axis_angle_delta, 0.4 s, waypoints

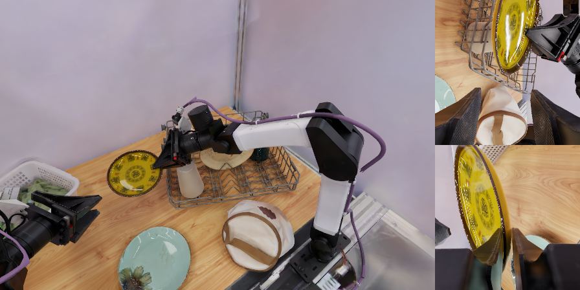R 416 -17 197, 56 74 -38, 11 -52 -85, 7. L 350 170 231, 64 -71 -30, -3 -41 91, 46. Camera -47 89 684, 60 -41 -68, -57 -82 0

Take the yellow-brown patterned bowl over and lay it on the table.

right position: -0.6 1.1 3.0; rotation: 0.78 -0.59 -0.18 6.7; gripper: 0.0
left position: 1.1 -0.7 1.9; rotation: -0.31 -0.88 0.36 3.6; gripper: 4.6
